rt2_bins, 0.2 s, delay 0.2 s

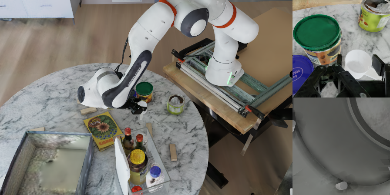R 465 -81 48, -79 13 -60, 17 99 0, 60. Camera 984 607 1018, -42 -54 -73, -78 62 0

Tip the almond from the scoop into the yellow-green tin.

0 128 128 128 128 128 128 83
